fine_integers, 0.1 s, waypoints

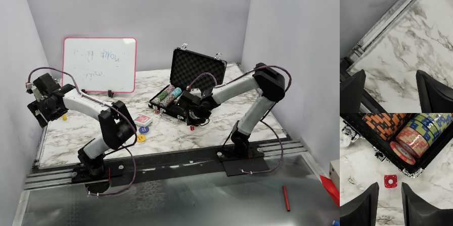R 189 -134 54, 74 -2 -67, 0 -100 3, 27. L 167 478 169, 52 54 -66, 71 -70 -1, 61. Camera -797 143 928, 77 -13 -63, -17 -99 0
18891,-13373,5426,28532,193,12608,2687,16717,47841,16924,-23975,-10044,-10797,6111

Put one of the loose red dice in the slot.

18727,-13142,3426,28834,419,12302,2678,16728,47783,16895,-23976,-10019,-10795,6134
